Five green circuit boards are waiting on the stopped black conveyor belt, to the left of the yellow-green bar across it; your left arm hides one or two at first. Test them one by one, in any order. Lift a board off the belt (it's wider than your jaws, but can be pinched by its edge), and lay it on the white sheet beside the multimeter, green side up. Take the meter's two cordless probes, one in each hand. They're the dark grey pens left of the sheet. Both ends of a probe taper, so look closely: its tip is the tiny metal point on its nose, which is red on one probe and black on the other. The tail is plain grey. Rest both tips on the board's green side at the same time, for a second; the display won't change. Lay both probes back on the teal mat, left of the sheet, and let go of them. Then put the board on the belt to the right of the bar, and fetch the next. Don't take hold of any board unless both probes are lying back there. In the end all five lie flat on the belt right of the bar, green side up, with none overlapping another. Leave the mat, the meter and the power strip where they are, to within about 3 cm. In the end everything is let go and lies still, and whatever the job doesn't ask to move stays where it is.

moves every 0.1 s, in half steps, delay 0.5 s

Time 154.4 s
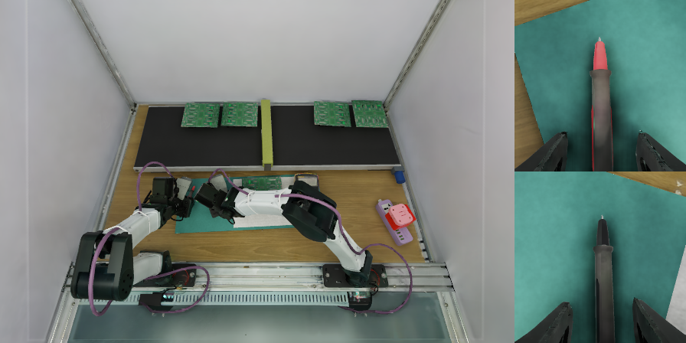C560 R467734358479583553592498539038 L436735357517583554596499472042

R502508499
R503506500
R503504500
hold
hold
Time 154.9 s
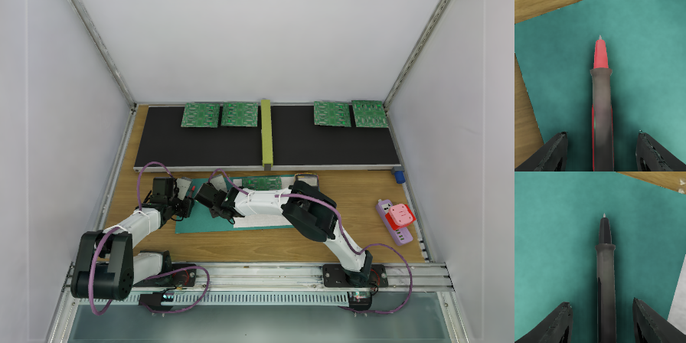C560 R466735357479583552592498540038 L435735357516583553596499472042

hold
hold
R500500500501500502462 L500498500500500500460
R500500500500500500462 L498498501500500500460
